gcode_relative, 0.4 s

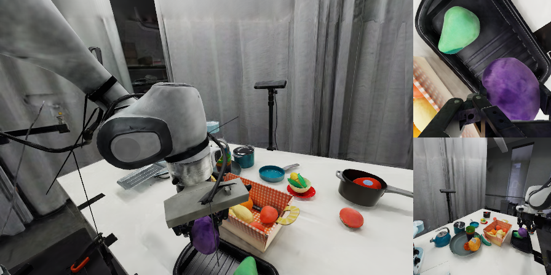R 365 -222 129, 1 1 -100, -84 55 0, 58. Camera 174 -465 474, 68 66 -32, 65 -74 -14

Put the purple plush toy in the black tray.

G91 G1 X-0.8 Y0.6 Z-42.6 A0.0 B0.0 C0.0 S18.2
